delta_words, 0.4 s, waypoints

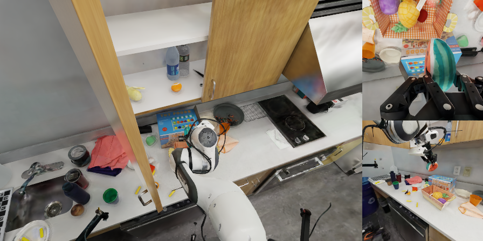R 41 825 546, -15 82 55, -99 -7 -15, 41. Camera 1174, 0 78 63, 100 0 0

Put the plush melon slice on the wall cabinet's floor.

R right 1 up 174 near 22 tipaway 10 ccw 20 tipleft 1 close 40
